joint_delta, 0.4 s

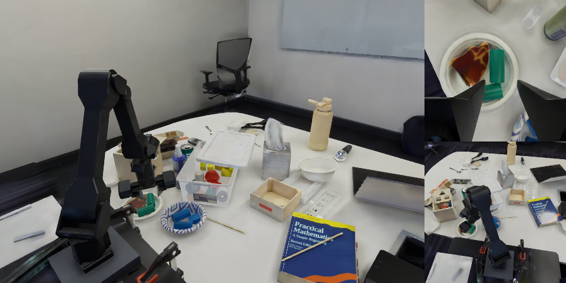R joints 37 124 48 5 -5 -23, 281 230 62, 21 27 -94, 87 -49 5, 47. Camera -104 -474 646, 63 64 -44, 70 -72 -3

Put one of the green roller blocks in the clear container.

R507593542543508505467
